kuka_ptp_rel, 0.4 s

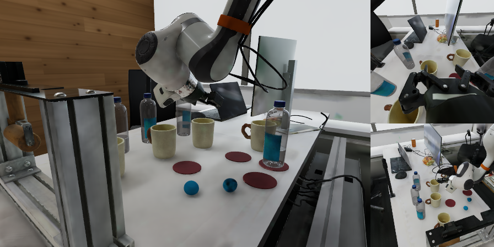R joints 1 21 -3 -123 -78 118 -36, 555 -213 180, 8 -88 -47, -100 -7 -5, 88. Camera 169 416 303, 59 -77 -25, -79 -61 0

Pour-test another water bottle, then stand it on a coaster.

PTP_REL {A1 -4.58, A2 6.54, A3 -3.32, A4 9.64, A5 -19.64, A6 17.01, A7 -2.10}
GRIP(88.6)
